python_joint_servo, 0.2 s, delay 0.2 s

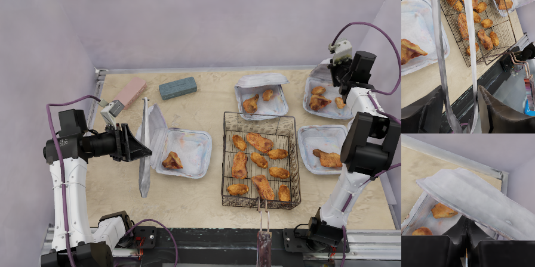R joints -16 117 89 2 -16 -29, 574 -434 170, 90 3 -44, 19 -93 32, 0. L joints 15 58 65 -70 58 13, 197 213 276, 45 -75 -48, -42 -65 63, 39. Camera -157 3 986, 50 6 -87, 3 -100 -5
right.servo_j([-0.280, 2.035, 1.547, 0.034, -0.279, -0.504])
right.gripper.move(0.000)
left.servo_j([0.265, 1.011, 1.128, -1.218, 1.013, 0.225])
left.gripper.move(0.039)

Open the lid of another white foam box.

right.servo_j([-0.301, 2.267, 1.951, -0.110, -0.367, -0.462])
left.servo_j([0.060, 0.965, 0.894, -0.605, 1.143, -0.111])
left.gripper.move(0.029)
